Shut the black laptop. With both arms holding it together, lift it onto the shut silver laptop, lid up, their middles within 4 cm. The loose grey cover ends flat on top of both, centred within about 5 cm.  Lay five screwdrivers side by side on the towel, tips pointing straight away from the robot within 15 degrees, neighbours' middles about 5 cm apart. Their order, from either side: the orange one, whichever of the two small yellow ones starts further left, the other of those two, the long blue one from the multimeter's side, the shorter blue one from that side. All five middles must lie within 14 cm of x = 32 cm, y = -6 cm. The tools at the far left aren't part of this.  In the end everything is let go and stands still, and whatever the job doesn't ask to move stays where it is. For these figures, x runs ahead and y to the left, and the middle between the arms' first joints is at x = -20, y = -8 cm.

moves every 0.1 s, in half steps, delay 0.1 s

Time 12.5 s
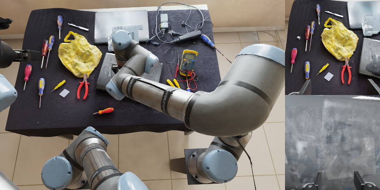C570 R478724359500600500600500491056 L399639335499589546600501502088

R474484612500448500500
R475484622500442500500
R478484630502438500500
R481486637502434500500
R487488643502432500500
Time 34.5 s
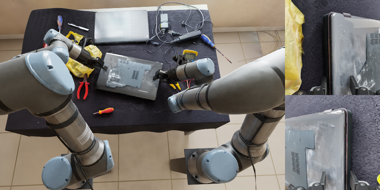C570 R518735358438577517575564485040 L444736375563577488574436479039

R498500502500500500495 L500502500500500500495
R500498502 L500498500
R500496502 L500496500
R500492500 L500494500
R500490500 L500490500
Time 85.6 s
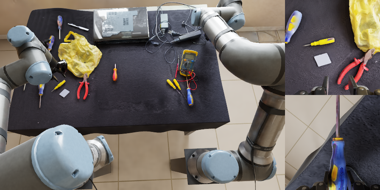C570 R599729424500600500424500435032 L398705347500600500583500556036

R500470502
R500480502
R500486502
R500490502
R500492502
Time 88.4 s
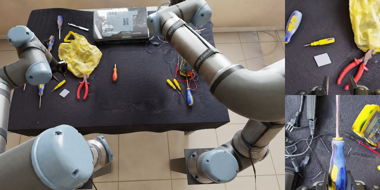C570 R535697399499600500534501406032 L398705347500600500583500556036

R497502496
hold
hold
hold
R493504495500494500490
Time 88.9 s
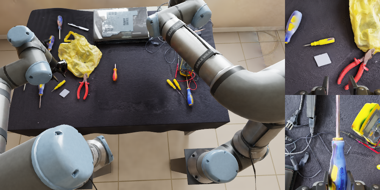C570 R534697398499600501534501406032 L398705347500600500583500556036

R470518480500480500490
R437536454500456498490
R402560424500430498490
R372580392500406498490
R354596361500386500490
R348606339498374500490
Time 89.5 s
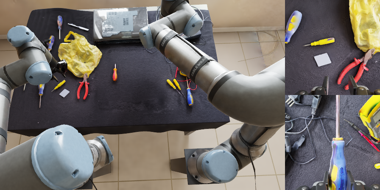C570 R524704390500600501557501418032 L398705347500600500583500556036

R354608321498368500490
R371606317498368500490
R392596326500378500490
R418582347500394500490
R444560382500420500490
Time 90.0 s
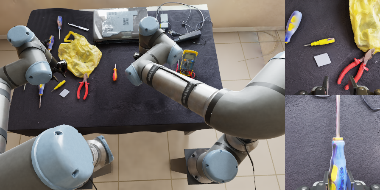C570 R503719365500600500595500470032 L398705347500600500583500556036

R465540421500448500490
R481522455500470500490
R491512477500484500490
R495504489500492500490
R498502496
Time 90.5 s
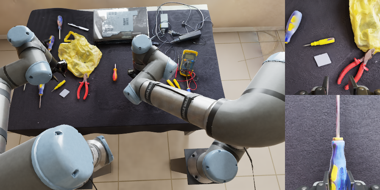C570 R497725353500600500600500497032 L398705347500600500583500556036

hold
hold
hold
hold
R500512502
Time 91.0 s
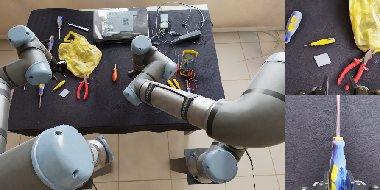C570 R497726353500600500600500499032 L398705347500600500583500556036

R500524502
R500536500
R500544500
R500548500
R500550500
R502542500
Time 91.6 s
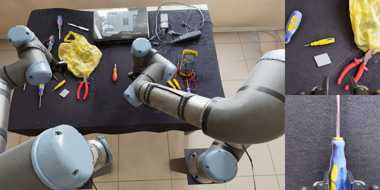C570 R497730353500600500600500499032 L398705347500600500583500556036

R502536500
R502532500
R502526500
R502522500
R502516500500500500514
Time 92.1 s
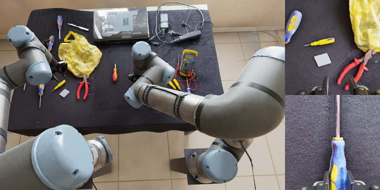C570 R497735353500600500600500499032 L398705347500600500583500556036

R502510498500500500509
R502506498500500500509
R502504498500500500509
R502504500500502498508
hold
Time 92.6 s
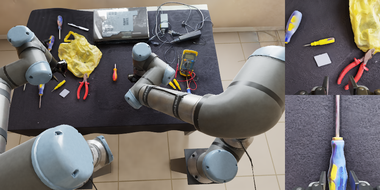C570 R497737353500600500600500499042 L398705347500600500583500556036

R500490500
R500476500
R498464500
R498456502
R498452502
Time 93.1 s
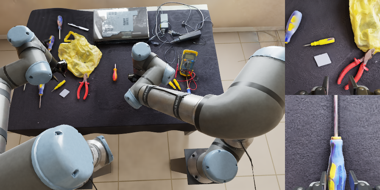C570 R497735353501600500600499498041 L398705347500600500583500556036

R498448502
R498446502
R498448502
R498460502
R498472502
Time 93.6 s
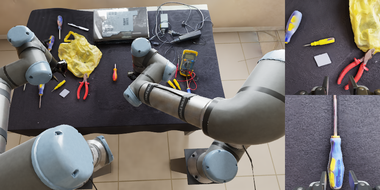C570 R497728353501600500600499498041 L398705347500600500583500556036

R498482502
R498488502
R498492502
R498496500
hold
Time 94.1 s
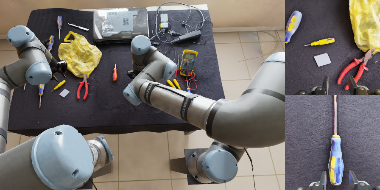C570 R497725353501600500600499498041 L398705347500600500583500556036

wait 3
R520500498
R576490489498496500500
R652480472498494500500
R730474447500492500500
R701478450500492500500
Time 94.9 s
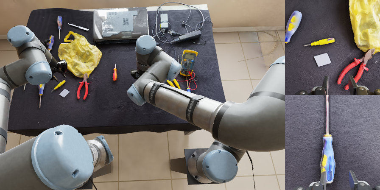C570 R505724352500600500600500499041 L398705347500600500583500556036

R739484422500492500500
R757496394500490500500
R708500408500492500500
R713512391500492500500
R689520388498492500500
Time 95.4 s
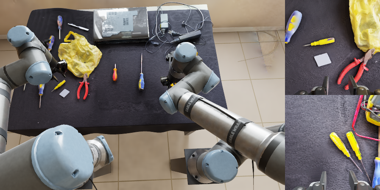C570 R540722341500600500600500503041 L398705347500600500583500556036

R655522400498494500500
R610518425
R566514452
R535508474
R518504486
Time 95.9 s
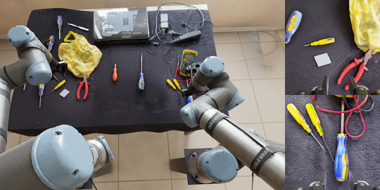C570 R560724328500600500600500506041 L398705347500600500583500556036

R509502493
R504502497
hold
hold
hold
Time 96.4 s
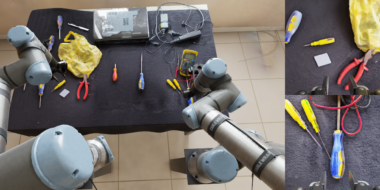C570 R562724327500600500600500506041 L398705347500600500583500556036

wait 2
R500512496
R503522494500502500500
R503534490502504500500
R503536490
R503540492
R502544496
R502546498
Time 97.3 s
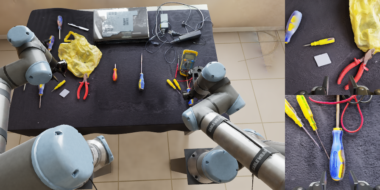C570 R562729325500600500600500505041 L398705347500600500583500556036

R500544500
R500542500
R500540500
R500532500
R500524500
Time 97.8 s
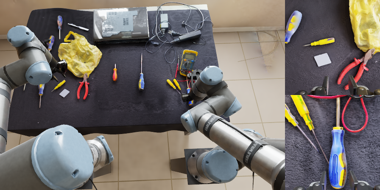C570 R563735325500600500600500505041 L398705347500600500583500556036

R500516500500502500460
R500510500500502500460
R500506500500502500460
R500502500
R500500500500500500468
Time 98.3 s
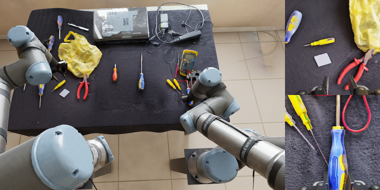C570 R563738325500600500600500504032 L398705347500600500583500556036

R500500500500500500468
R500500498500500500468
R501498494
R502498482
R502498470
R501498472
R500498466
R500498464
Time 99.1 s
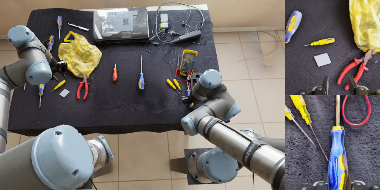C570 R563738322500600500600500504032 L398705347500600500583500556036

R501498462
R501498460
R501498456
R501500458
R502488468
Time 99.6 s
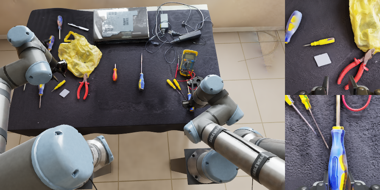C570 R563738317500600500600500504032 L398705347500600500583500556036

R500476480
R499464490
R498456496
R498450500
R498450500
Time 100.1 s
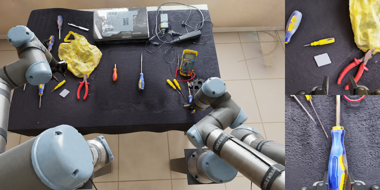C570 R563734313500600500600500504032 L398705347500600500583500556036

R498450502
R498450502
R498448502
R498450502
R498462502
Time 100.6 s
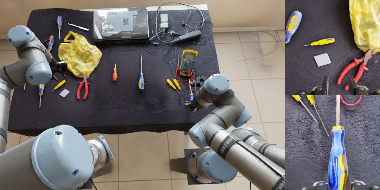C570 R563726313500600500600500504032 L398705347500600500583500556036

R498474502
R498484502
R498490502
R498494502
R500496502
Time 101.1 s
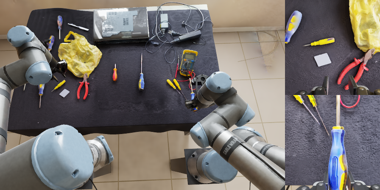C570 R563724313500600500600500504032 L398705347500600500583500556036

hold
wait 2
R491496511
R463486538
R422476577
R373470622
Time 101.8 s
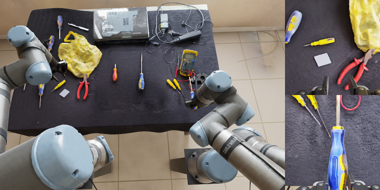C570 R561722316500600500600500504032 L398705347500600500583500556036

R324474660500498500490
R349484633
R321500648
R305522650
R288542652500496500490
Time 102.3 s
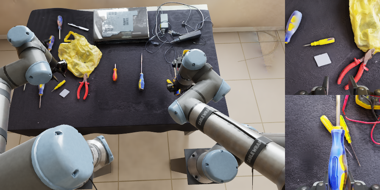C570 R538719337500600500600500505032 L398705347500600500583500556036

R331540619
R345548602
R382544572
R418532548
R448522530
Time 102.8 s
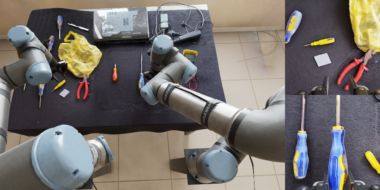C570 R515724352500600500600500506032 L398705347500600500583500556036

R472514515
R487508507
R494504503
R498504502
R498502500
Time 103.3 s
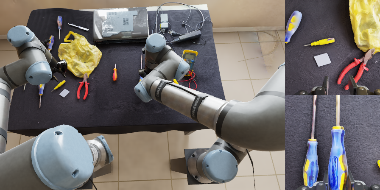C570 R510726355500600500600500507032 L398705347500600500583500556036

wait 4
R502512500
R502524500
R502536498
R502544498
R502548498
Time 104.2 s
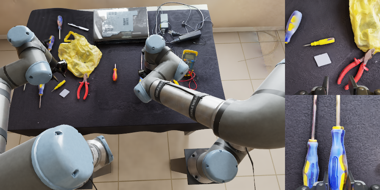C570 R510728355500600500600500507032 L398705347500600500583500556036

R502550498
R502540500
R502536500
R502530500
R502524500
